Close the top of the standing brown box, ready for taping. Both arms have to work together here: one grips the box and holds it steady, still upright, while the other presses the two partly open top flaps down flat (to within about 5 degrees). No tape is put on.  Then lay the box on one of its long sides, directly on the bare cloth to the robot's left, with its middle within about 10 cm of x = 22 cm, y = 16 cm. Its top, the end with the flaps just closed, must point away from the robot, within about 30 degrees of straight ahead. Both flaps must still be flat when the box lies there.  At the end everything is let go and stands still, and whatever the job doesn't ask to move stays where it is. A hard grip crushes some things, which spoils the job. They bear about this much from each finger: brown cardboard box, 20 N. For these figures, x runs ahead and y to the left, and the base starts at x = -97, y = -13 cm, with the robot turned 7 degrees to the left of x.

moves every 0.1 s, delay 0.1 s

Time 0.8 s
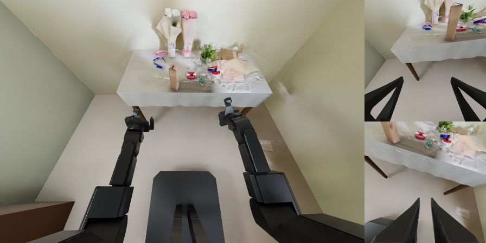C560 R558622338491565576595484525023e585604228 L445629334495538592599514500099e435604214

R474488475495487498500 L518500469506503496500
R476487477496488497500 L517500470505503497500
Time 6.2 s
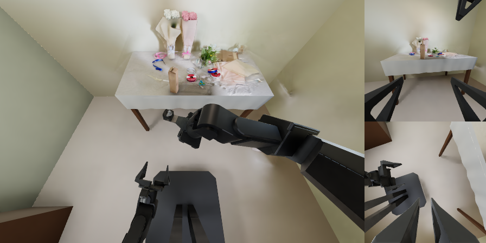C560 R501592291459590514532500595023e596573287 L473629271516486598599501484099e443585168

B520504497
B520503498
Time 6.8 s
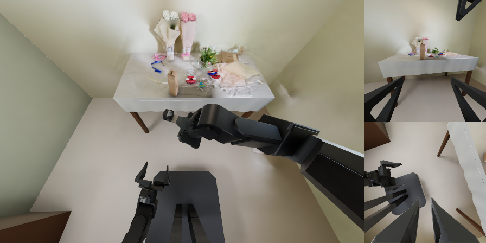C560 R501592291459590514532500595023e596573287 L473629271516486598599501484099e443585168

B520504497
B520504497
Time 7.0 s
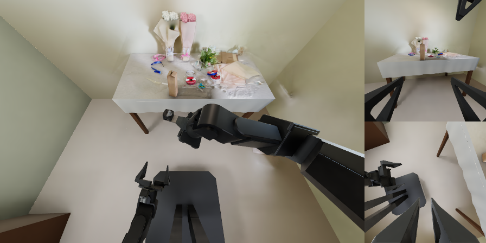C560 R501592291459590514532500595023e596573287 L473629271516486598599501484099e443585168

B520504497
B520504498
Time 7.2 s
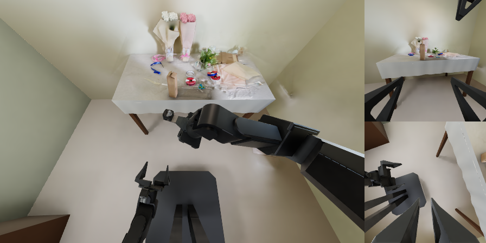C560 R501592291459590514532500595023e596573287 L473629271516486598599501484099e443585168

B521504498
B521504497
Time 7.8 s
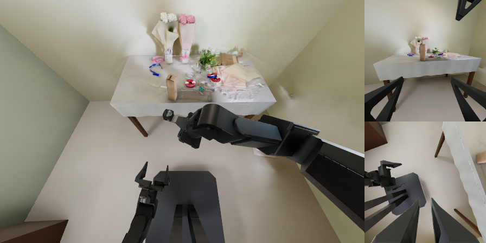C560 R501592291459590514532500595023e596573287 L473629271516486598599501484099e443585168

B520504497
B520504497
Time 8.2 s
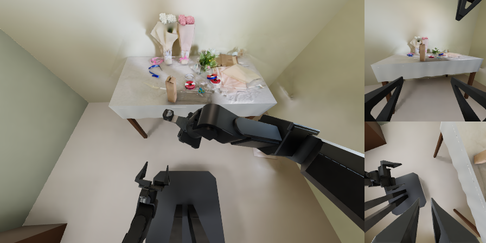C560 R501592291459590514532500595023e596573287 L473629271516486598599501484099e443585168

B521504497
B521503497
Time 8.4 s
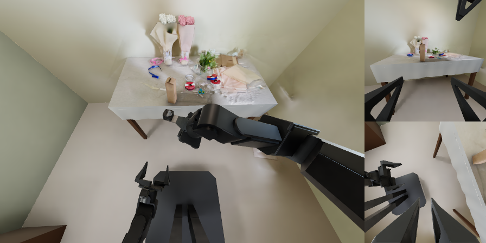C560 R501592291459590514532500595023e596573287 L473629271516486598599501484099e443585168

B520503497
B520503497
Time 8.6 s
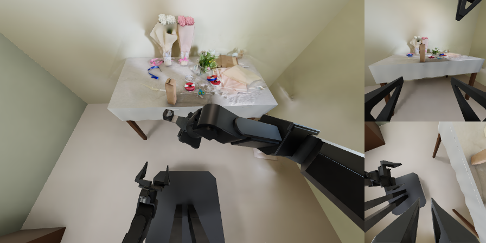C560 R501592291459590514532500595023e596573287 L473629271516486598599501484099e443585168

B520504498
B520504497
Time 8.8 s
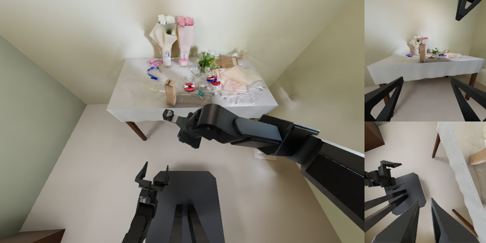C560 R501592291459590514532500595023e596573287 L473629271516486598599501484099e443585168

B521504497
B521504497
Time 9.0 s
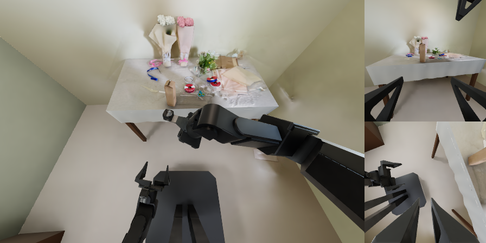C560 R501592291459590514532500595023e596573287 L473629271516486598599501484099e443585168

B521504497
B521504497
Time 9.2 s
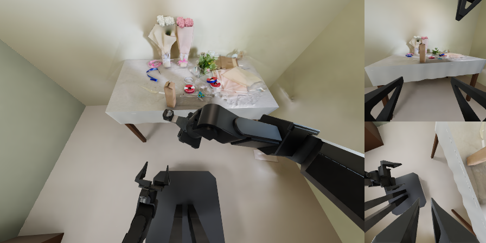C560 R501592291459590514532500595023e596573287 L473629271516486598599501484099e443585168

B520504498
B520504498
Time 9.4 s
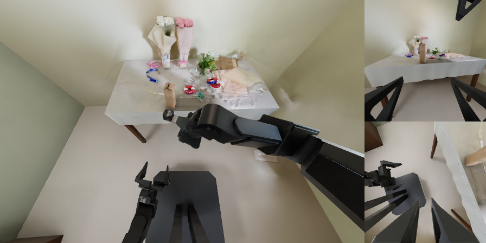C560 R501592291459590514532500595023e596573287 L473629271516486598599501484099e443585168

B520504498
B520504497
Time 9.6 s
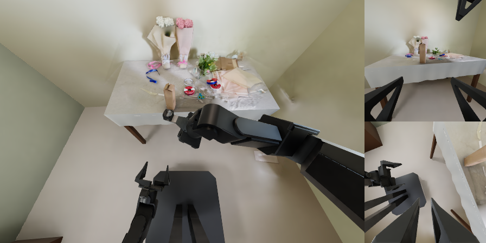C560 R501592291459590514532500595023e596573287 L473629271516486598599501484099e443585168

B520504497
B521504497
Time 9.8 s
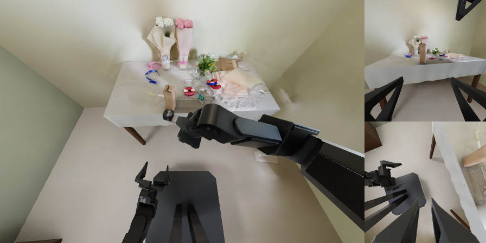C560 R501592291459590514532500595023e596573287 L473629271516486598599501484099e443585168

B521504497
B521504497
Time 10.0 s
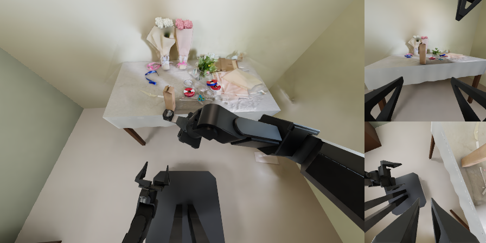C560 R501592291459590514532500595023e596573287 L473629271516486598599501484099e443585168

B521504497
B520504497
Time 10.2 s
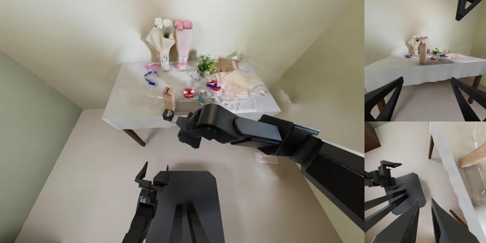C560 R501592291459590514532500595023e596573287 L473629271516486598599501484099e443585168

B520504497
B520504498
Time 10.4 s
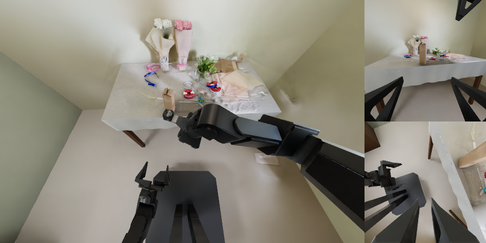C560 R501592291459590514532500595023e596573287 L473629271516486598599501484099e443585168

B520504498
B520504497
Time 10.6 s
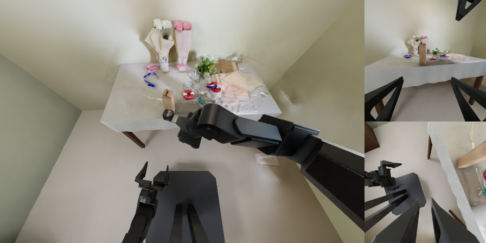C560 R501592291459590514532500595023e596573287 L473629271516486598599501484099e443585168

B520504497
B521504497
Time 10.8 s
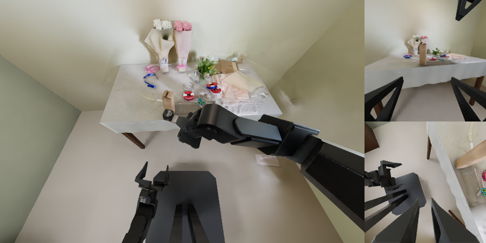C560 R501592291459590514532500595023e596573287 L473629271516486598599501484099e443585168

B521504497
B521504498
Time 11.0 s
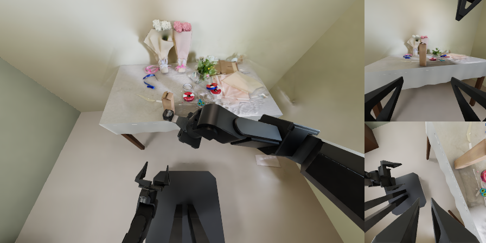C560 R501592291459590514532500595023e596573287 L473629271516486598599501484099e443585168

B521503497
B520503497
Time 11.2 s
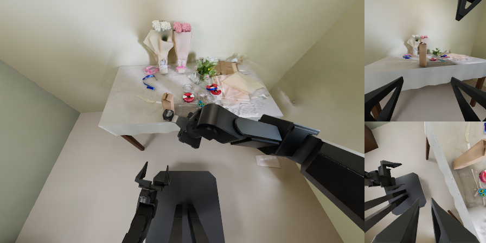C560 R501592291459590514532500595023e596573287 L473629271516486598599501484099e443585168

B520503497
B520504497
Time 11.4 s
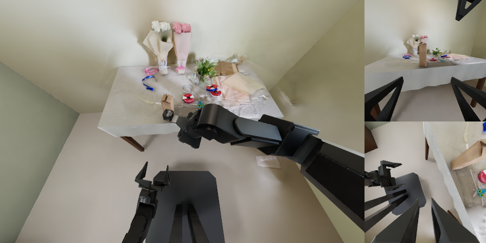C560 R501592291459590514532500595023e596573287 L473629271516486598599501484099e443585168

B520504497
B520504498
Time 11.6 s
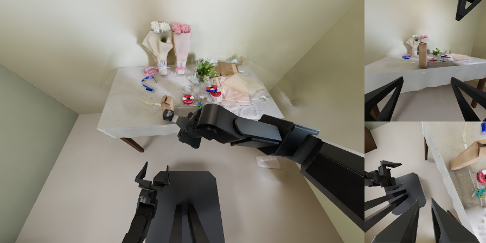C560 R501592291459590514532500595023e596573287 L473629271516486598599501484099e443585168

B521504498
B521504498
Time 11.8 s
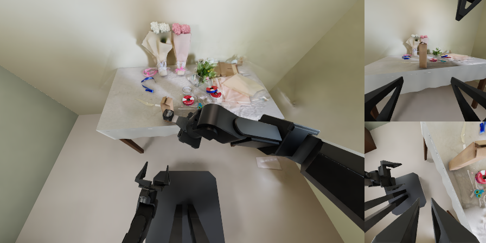C560 R501592291459590514532500595023e596573287 L473629271516486598599501484099e443585168

B521504497
B521504497
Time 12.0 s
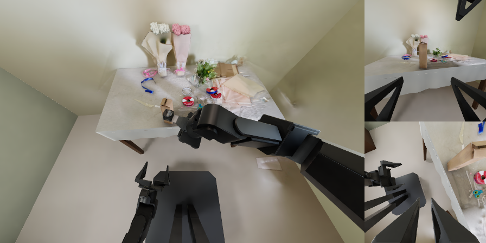C560 R501592291459590514532500595023e596573287 L473629271516486598599501484099e443585168

B520504497
B520504497
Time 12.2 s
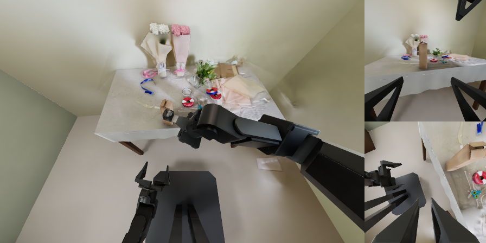C560 R501592291459590514532500595023e596573287 L473629271516486598599501484099e443585168

B520504497
B520504497
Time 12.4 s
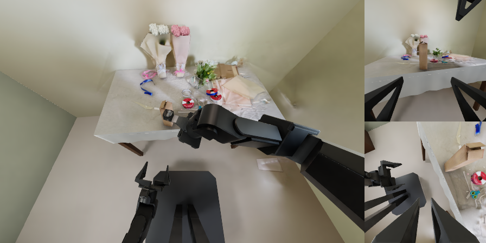C560 R501592291459590514532500595023e596573287 L473629271516486598599501484099e443585168

B520504497
B520504497
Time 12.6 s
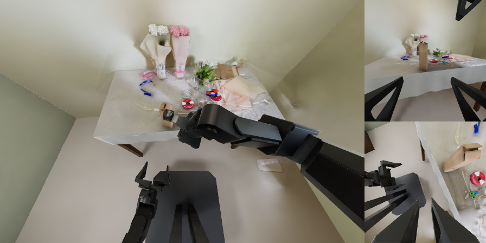C560 R501592291459590514532500595023e596573287 L473629271516486598599501484099e443585168

B520504498
B521504498
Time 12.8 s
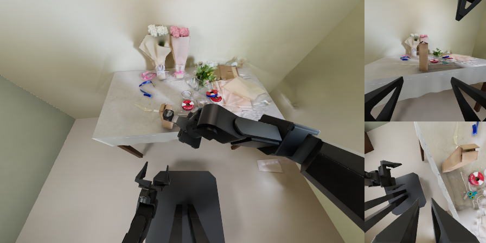C560 R501592291459590514532500595023e596573287 L473629271516486598599501484099e443585168

B521504497
B521504497
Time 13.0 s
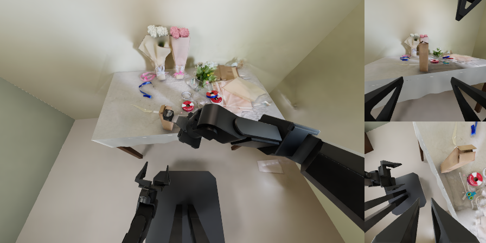C560 R501592291459590514532500595023e596573287 L473629271516486598599501484099e443585168

B521504497
B520504497
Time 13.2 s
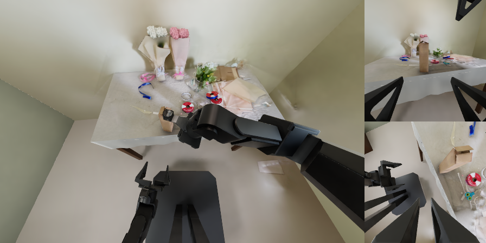C560 R501592291459590514532500595023e596573287 L473629271516486598599501484099e443585168

B520504497
B520504497
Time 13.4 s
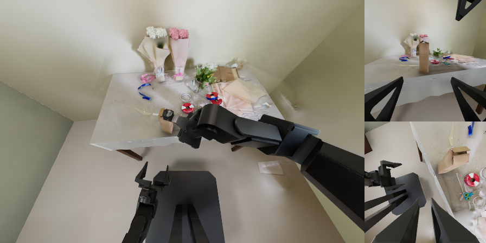C560 R501592291459590514532500595023e596573287 L473629271516486598599501484099e443585168

B520504498
B520504498
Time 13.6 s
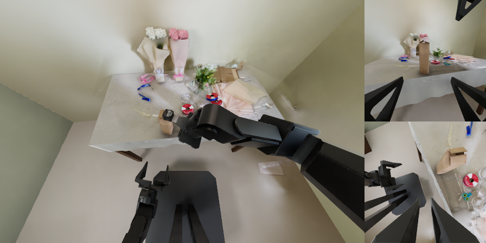C560 R501592291459590514532500595023e596573287 L473629271516486598599501484099e443585168

B520504497
B520504497
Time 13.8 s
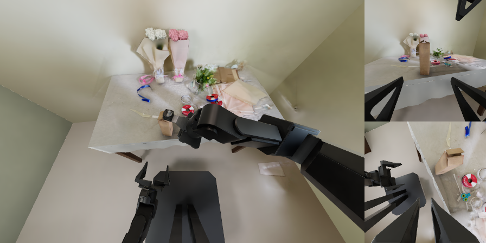C560 R501592291459590514532500595023e596573287 L473629271516486598599501484099e443585168

B521504497
B521504497
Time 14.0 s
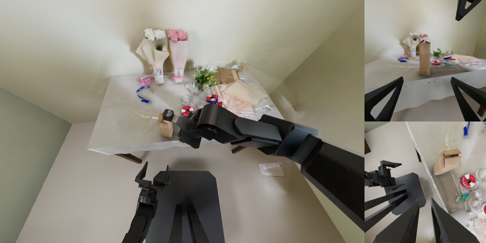C560 R501592291459590514532500595023e596573287 L473629271516486598599501484099e443585168

B521504498
B521504498
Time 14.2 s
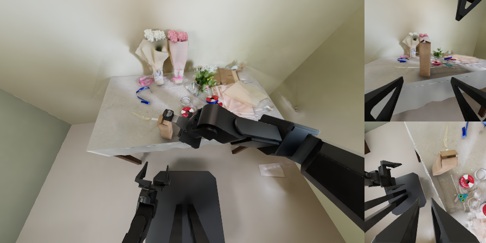C560 R501592291459590514532500595023e596573287 L473629271516486598599501484099e443585168

B520504497
B520504497
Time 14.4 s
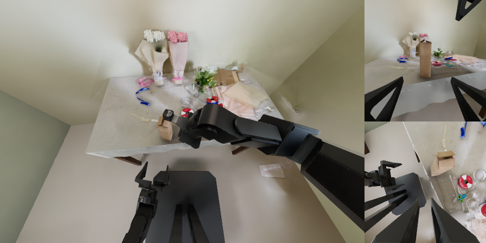C560 R501592291459590514532500595023e596573287 L473629271516486598599501484099e443585168

B520504497
B520504497
